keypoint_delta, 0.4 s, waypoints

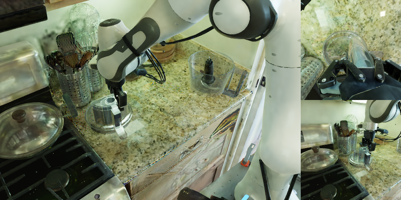R -130 694 761, 0 100 0, 47 0 -88, 65. Camera 797, 0 66 75, 100 0 0

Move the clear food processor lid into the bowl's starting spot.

R500467500519499464483499533
